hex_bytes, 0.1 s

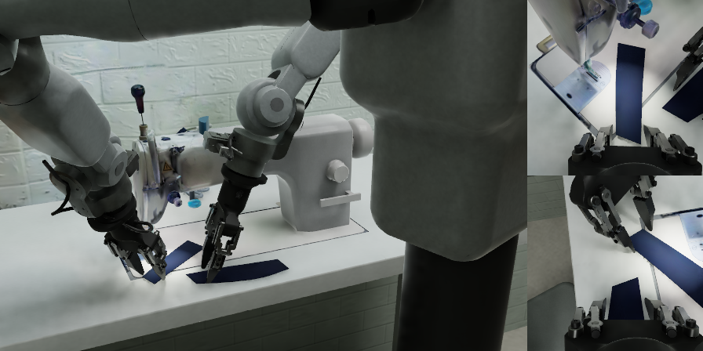R -98 545 980, -33 94 -9, -25 0 97, 54. L -194 550 978, 19 88 45, 92 1 -40, 44. Camera 561, 0 35 94, 100 0 0

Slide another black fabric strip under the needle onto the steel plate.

8048027FC800800800651800800800800800800835
